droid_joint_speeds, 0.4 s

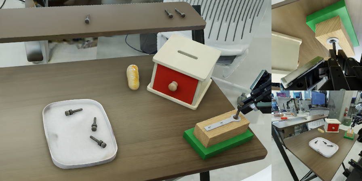R joints -32 44 -7 -92 41 107 -143, 546 -255 95, 8 64 -76, -99 13 1, 13. Camera -97 213 690, 74 -22 -63, -17 -98 15

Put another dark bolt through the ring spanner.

[0.00, 0.00, 0.00, 0.00, 0.00, 0.00, 0.00, 1.00]
